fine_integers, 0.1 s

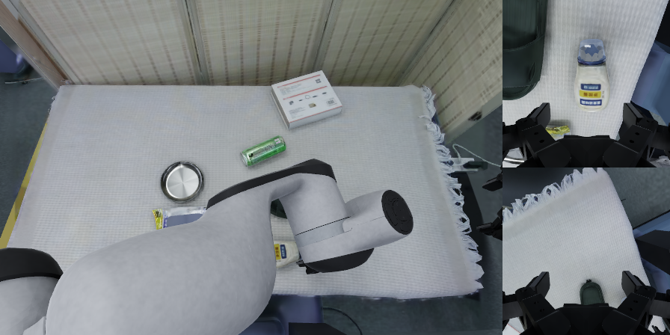R 351 -486 337, 0 0 -100, -92 39 0, 85. L 303 -150 141, -3 31 -95, -99 -11 0, 85. Camera 213 -28 869, 37 0 -93, 1 -100 1
35126,-48631,33688,17262,-26189,-5,8498,30273,-14971,14138,-21714,19350,3441,8469

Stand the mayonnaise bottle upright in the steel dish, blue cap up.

35126,-48631,33688,17248,-26214,-4,8500,30117,-16923,12607,-21824,18961,3833,8453
